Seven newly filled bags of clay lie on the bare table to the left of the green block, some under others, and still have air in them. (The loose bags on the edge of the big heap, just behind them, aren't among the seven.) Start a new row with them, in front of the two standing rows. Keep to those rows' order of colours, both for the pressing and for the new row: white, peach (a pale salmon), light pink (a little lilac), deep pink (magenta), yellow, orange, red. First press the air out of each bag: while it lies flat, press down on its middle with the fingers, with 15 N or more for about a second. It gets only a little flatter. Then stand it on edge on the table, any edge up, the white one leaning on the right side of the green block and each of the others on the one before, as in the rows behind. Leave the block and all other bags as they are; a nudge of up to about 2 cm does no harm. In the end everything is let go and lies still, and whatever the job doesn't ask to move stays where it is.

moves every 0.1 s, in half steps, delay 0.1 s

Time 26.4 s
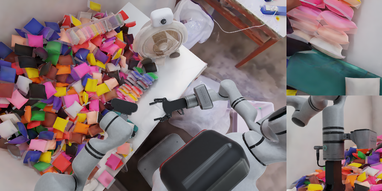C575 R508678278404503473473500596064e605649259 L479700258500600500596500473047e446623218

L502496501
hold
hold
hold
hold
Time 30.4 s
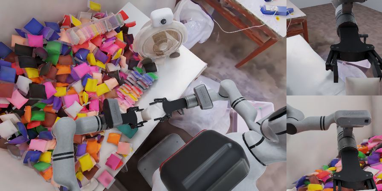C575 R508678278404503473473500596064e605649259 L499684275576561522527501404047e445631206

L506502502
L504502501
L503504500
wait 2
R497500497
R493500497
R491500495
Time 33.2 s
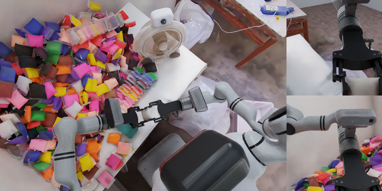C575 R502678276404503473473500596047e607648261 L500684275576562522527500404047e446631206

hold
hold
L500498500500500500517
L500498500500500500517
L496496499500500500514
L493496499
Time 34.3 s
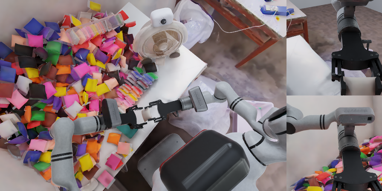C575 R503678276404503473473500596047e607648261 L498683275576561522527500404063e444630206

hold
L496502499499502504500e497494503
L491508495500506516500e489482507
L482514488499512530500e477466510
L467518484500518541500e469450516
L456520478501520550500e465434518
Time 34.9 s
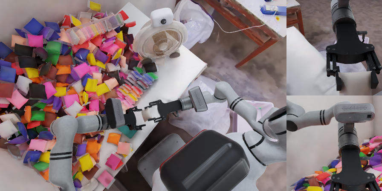C575 R503678276404503473473500596047e607648261 L495685272566574515519503402063e441623207

L447520470502522555500e462422518
L437518460500524557500e465410518
L431514452502522555500e469404516
L427510444501520552500e475400508
L426504435499518546500e482402506
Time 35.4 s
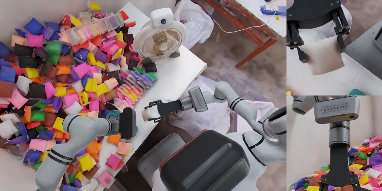C575 R503678276404503473473500596047e607648261 L482690259526596505497506400063e433603211

L429498432498514537500e489406501
L436494433498510532500e494416495
L446492439498506524500e499430494
L461492453497504516500e501448493
L474492471498502509500e501468496
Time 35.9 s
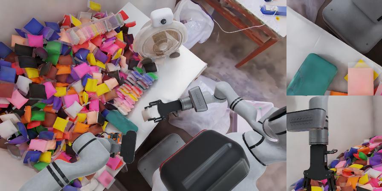C575 R503678276404503473473500596047e607648261 L468690242502600500488500401063e431585210

L489496494e501488498
hold
hold
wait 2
R493512499506496492490
R488524498511492483490
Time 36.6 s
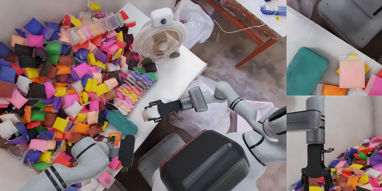C575 R502678276404504472472500596047e607647262 L466689241501600500488500401063e431582210

R490520500510492485490
R492522501511492486490
R490526500511492486490
R488528498511492486490
R493518499508496491490
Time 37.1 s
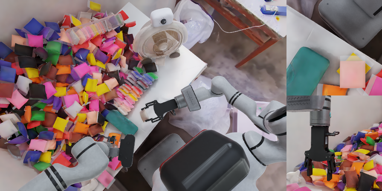C575 R499684275408521466465495593047e607646268 L466689241501600500488500401063e431582210

R491518498508494491490
R490524497508492486490
R486526499510490485490
R492518501508494491490
R493516499508494491490
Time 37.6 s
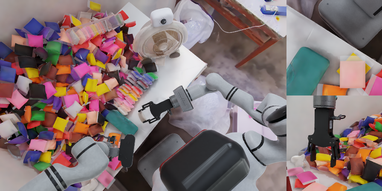C575 R496689275413531463459493591047e606645273 L466689241501600500488500401063e431582210

R493518497507492488490
R490518500510492488490
R493516499510494490490
R494514498509492489490
R494514498507492488490
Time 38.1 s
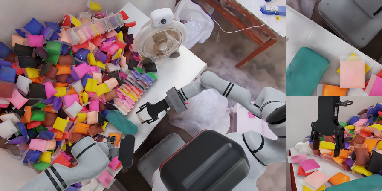C575 R495693274419543460452492588047e604644279 L466689241501600500488500401063e431582210

R492512501509490489490
R494512501508492491490
R496510499509492489490
R497510497510490488490
R494508501512490489490
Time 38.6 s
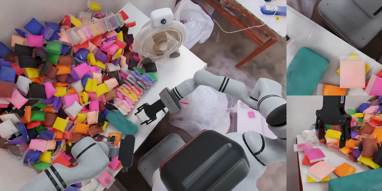C575 R493696273427553457445492583047e600641287 L466689241501600500488500401063e431582210

R496508502508492491490
R497508500509490489490
R498508499511488483490
R498506499510488488490
R497504500511486486490
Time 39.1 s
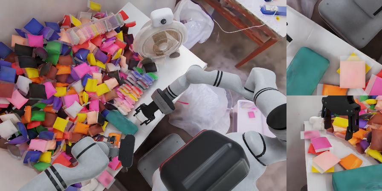C575 R492697272437564455437492577047e593637295 L466689241501600500488500401063e431582210

R498510499512484479490
R496504499513480480490
R497506500513480480490
R497506500513480477490
R497504497512480479490
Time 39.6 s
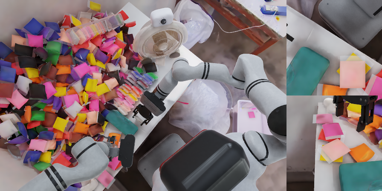C575 R493700272458579454425498566047e581632303 L466689241501600500488500401063e431582210

R495500493507488488490
R495502493
R498504496
hold
hold
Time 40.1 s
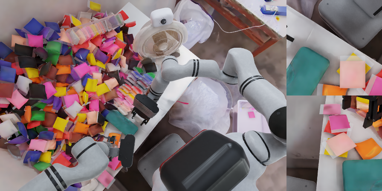C575 R492700271465582455421500562047e573628305 L466689241501600500488500401063e432583211

hold
R497502495 L504506498500500503460
R496502492 L510510498501500506460
R496502489 L517518495501502506460
R495502491 L518522497501502506467e505542517
R495502491 L517520495500504503478e502546510
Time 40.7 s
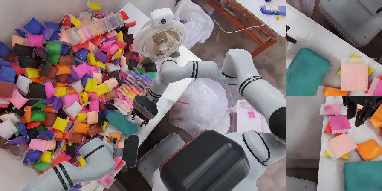C575 R491701270465582455421501562047e572629305 L468692241496600501489501401007e433586214

R495502493 L518522494499502502493
R495502493 L515524494499500504500
R495502493 L514524496
R497502495 L511522499500502503500e506540505
R495500496 L507520498e504544501
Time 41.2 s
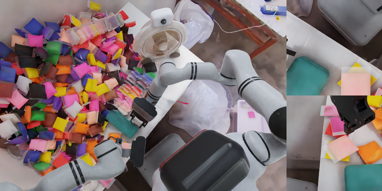C575 R490701268465582455421501562047e571629304 L472698241493600501488501401000e435594217

R495500496 L509520495499500502500
R497502497 L507516498500500503500
R497502497 L505516497500502503500
R497500497 L503514497499502504500e506532499
R498500496 L503514497e505536497
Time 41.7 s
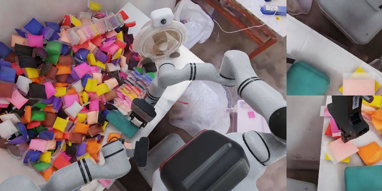C575 R490701268465582455421501562047e571630304 L473702240491600502487500401000e436601218

L505512497
R497502497 L503510497500500503500
R497504497 L501510498
R498504499 L501510498500502503500
L500508500e507526495
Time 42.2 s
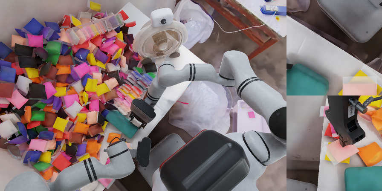C575 R489702267465582455421501562047e571630304 L474705240489599502487501401000e438606218

R498502499499500502518 L501508498e505528491
R498502499499500502518 L503510497
R501500498500500500515 L501508498
L501508498
L501508498
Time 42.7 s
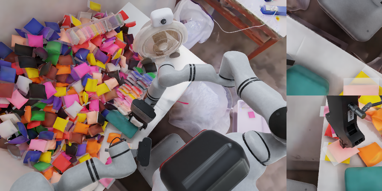C575 R489702267465582455421500562063e571630303 L474706240488599502487500401000e438610217

L501508498e503522493
L501508498e503524490
L503508497
L501506498
L501506498
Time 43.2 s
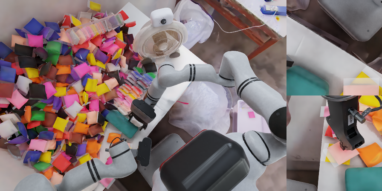C575 R489702267465582455421500562063e571630303 L474708240488599502487501401000e438612216

L501508498
L501506498
L501504498e504512495
Le504512495
hold
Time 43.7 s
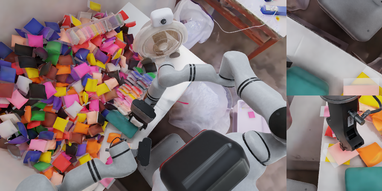C575 R489702267465582455421500562063e571630303 L474708240488599502487501401000e439613215

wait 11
L501504498
L501506498
L501506498
L501504498
L501504498
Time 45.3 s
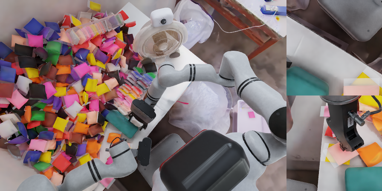C575 R489702267465582455421500562063e571630303 L474709240488599502487501401000e439614215

L501502498
L501502498
L501502498
L501504498
L501504498
L503502497
L503502497
L501502498
L501504498
L501504498
L501502498
L503502497
L503502497
L501502498
L501504498
L501504498
L503504497
L503506497
L501506498
L501504498
L503504497
L503504497
L501504498
L501504498
L503504497
L503504497
L503504497
L501504498
L501504498
L503504497
L503504497
L503504497
L503504497
L503504497
L503504497
R502494504 L501492498500500500540
R507488508 L501480498500500500540
R508484509 L500474500500500500540
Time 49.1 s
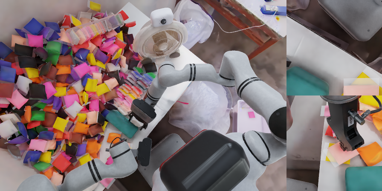C575 R490701268465582455421500561063e573630303 L474707240488599502486501401016e439613215

R510480510495508509500 L496480502498498499540
R511478512492516517500 L492484504497500500530
R516480515488520521500 L489490507499500502517
R516480515486522524500 L492496507502500501507
R519482515484524523500 L495498503
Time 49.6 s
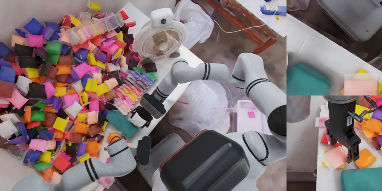C575 R492695270448572454429493570063e587633300 L473704241488599502487500401063e438611216

R519482515484524523500
R517480514484522523500 L498504499
R518480512481522523500 L498510499
R518480512481522523500 L498514499
R517480511481522523500 L501514498
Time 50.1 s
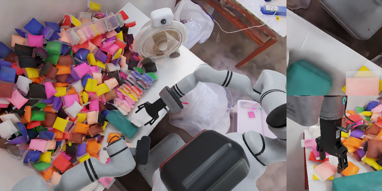C575 R497691274428555457443489581063e603638289 L472705242488599502487501401063e438611215

R509488505486514514500 L501508498
R507488503487512513500 L501506498
R508482506486512517500 L501506498
R511488506486512514500 L501506498
R509488505486512514500 L501506498
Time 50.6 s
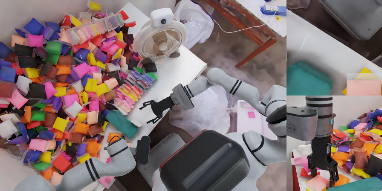C575 R500687276416537461455491589063e609642277 L472707242488599502487501401063e438612215

R506486505487510516500 L501506498
R508488506489510514500 L500504497
R505488504490508512500 L500504497
R506490502490508510500
R505490504491508511500 L500502500
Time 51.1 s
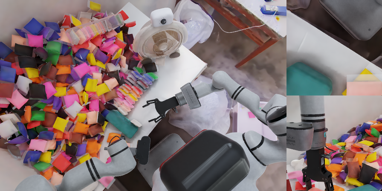C575 R502684277410525465462494592063e610644271 L472708241488599502487501401063e438613215

R505490504492506509500 L500502500
R505490504492506509500 L501502498
R503490505492506509500 L501504498e502512494
R505492504491506508500 Le502512494
R503492503492506509500
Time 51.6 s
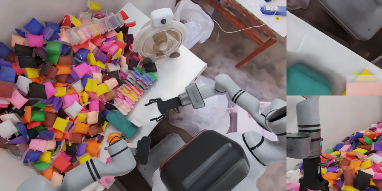C575 R504683278407516468467496594063e609645267 L473709241488599502487501401063e438614214

R505492504492506509500
R503492505492506509500
R503490505492504509500
R503490503492504509500
R502490504494506511500
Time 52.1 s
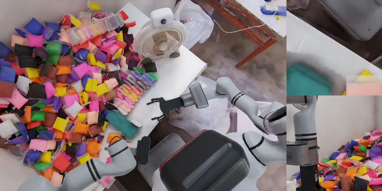C575 R506681279405507471471499596063e608647265 L472709241488599502487501401063e439615214

R500494503495504506500
hold
R499496502
hold
hold
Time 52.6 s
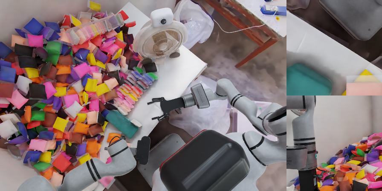C575 R506680280404504473473500596063e607647265 L472709241488599502487501401063e439615214

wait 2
L498500499500500500464
L500500497500500500464
L500500497500500500475
L500500497500500500480
L498500499500500500480
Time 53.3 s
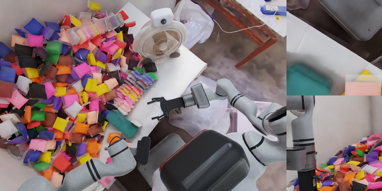C575 R506680279404504473473500596063e607647265 L473709241488599502487501401048e438614214

L498500499500500500480
L498486499
L501472498
L500478503
L499492502
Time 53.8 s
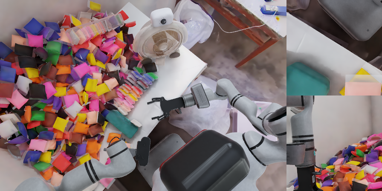C575 R506680279404504473473500596063e607647265 L473705241488599502487501401048e438613214

hold
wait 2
L500480503
L502460504
L511442524502496494490
L520434539503494487490
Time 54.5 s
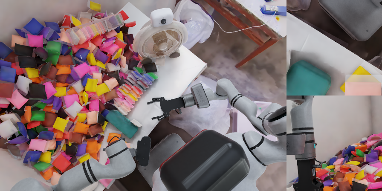C575 R506680280404504473473500596063e607647265 L474699242490599502488501401048e437610215

L526446554505492481490
L528464558505490478490
L522478546505492484490
L526484547505492484490
L536486554504492480490
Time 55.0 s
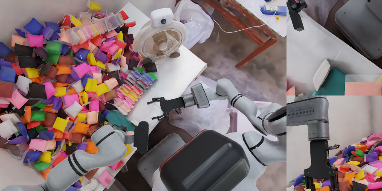C575 R506680280404504473473500596063e607647265 L479690253504600506495506400048e436605216

L531488551504494483490
L535492546502494481490
L541492554503492477490
L535492546504492483490
L532496536502492481490
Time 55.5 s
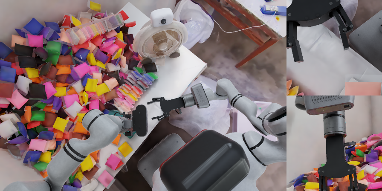C575 R506680280404504473473500596063e607647265 L488687267521597510504509400048e438608218

L538496539503492474490
L537498537503488471490
L533500529501488470490
L528500523501490470490
L526500519501488470490
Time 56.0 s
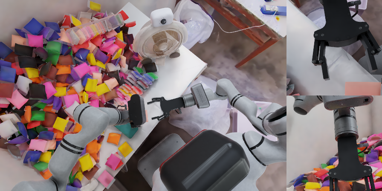C575 R506680280404504473473500596063e607647265 L495686275540590514513509401048e439613217

L523498513500488472490
L520498511498490470490
L517500508498490470490
L516500505498490470490
L513500503499492476490
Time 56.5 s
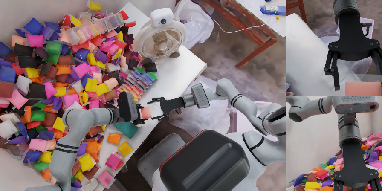C575 R506680280404504473473500596063e607647265 L500686278562576518524503403048e441620212

L510500503498494480490
L510500503499498489490
L509500502
L509498502
L506498502
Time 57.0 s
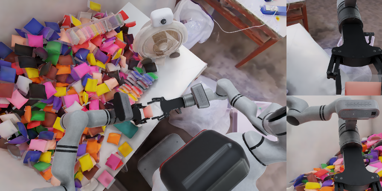C575 R506680280404504473473500596063e607647265 L502686279568571519527500404048e442623211

L507498503
L507500503
L505500504
hold
hold
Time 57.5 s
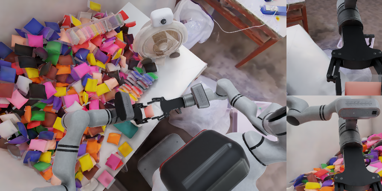C575 R506680280404504473473500596063e607647265 L503686279568570519527500404048e442624211

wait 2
R500500500500500500464
R498500499500500500464
R498500499500500500475
R497500500500500500481
R497500500502500501481
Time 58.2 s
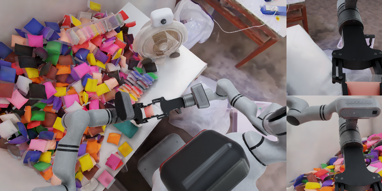C575 R506680279404504473473500596048e607647265 L503686279568570519527500404048e442624212

R498500499500500500481
hold
hold
hold
hold
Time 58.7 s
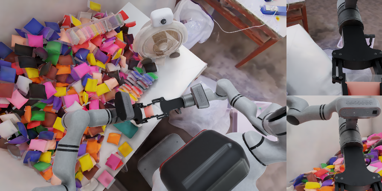C575 R506680279404504473473500596048e607647265 L503686279568571519527500404048e442624211

L500498500500498500517
L500498500500498500517
L498498499500500500514
L493498497
L485490493
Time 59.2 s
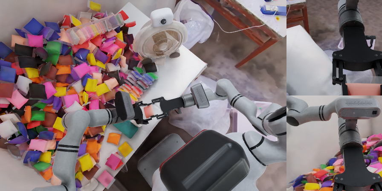C575 R505680280404503473473500596048e607647265 L503686279568570520527500404063e442623211

L477484494
L477474494
L481466495
L484462495
L484462495
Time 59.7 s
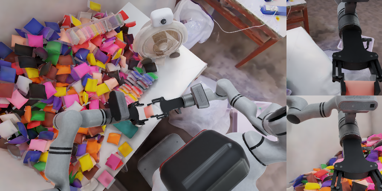C575 R505680279404504473473500596048e607647265 L499680278568570519527500404063e440621210

L488478496
L494492498
L497500497
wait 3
Le500498500
L496504499497500500500e500500503
L491508498494498498500e504500508
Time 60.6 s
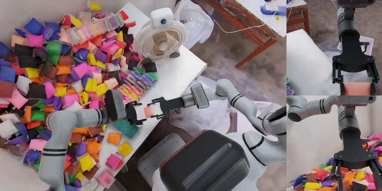C575 R506680279404504473473500596048e607647265 L497676278568571519527499404063e438618210

L488512498491498498500e506500512
L487514500490498497500e507498516
L487514500488498496500e511498519
L485516496485496493500e512500520
L488516493483496492500e514500521
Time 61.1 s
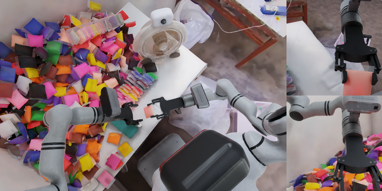C575 R506680279404504473473500596048e607647265 L493680277570570514530489405063e440618214

L488514493485494490500e514498524
L491512492485494490500e514498524
L492512488483494489500e517496527
L496506486483494486500e520496529
L496502486483492486500e522496530
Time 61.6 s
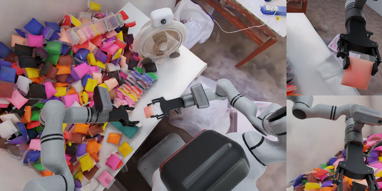C575 R506680279404504473473500596048e607647265 L489683274575565508534472410063e444617220

L498498486484492485500e523496529
L503496487484492485500e525494530
L506492487487490484500e524494527
L507488488488490486500e519498521
L502488488488488486500e524496524
